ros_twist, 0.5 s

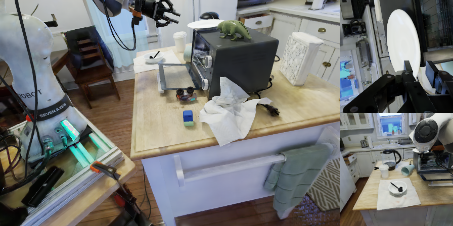R 617 -38 260, 50 -77 -39, -19 35 -92, 26. Camera -27 -644 392, 51 61 -61, 69 -71 -12

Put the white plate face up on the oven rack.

twist: {linear: {x: 0.000, y: 0.001, z: 0.000}, angular: {x: 0.00, y: 0.00, z: -0.01}}
gripper: {position: 0.027}
